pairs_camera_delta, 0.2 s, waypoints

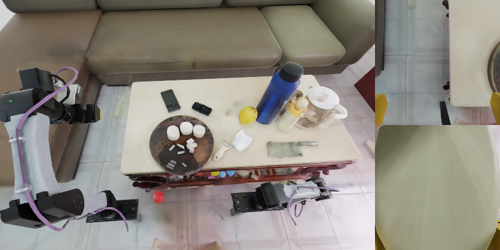R 644 439 1186, 43 -1 90, 80 46 -38, 79. L -380 -33 641, -2 5 100, 100 -6 2, 93. Camera 1290, 0 -53 -85

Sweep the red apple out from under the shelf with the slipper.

R: position x=-32 y=-1 z=+3 rotation rx=-1.8 ry=-8.6 rz=-1.8 grip=-40 | L: position x=+0 y=+0 z=+0
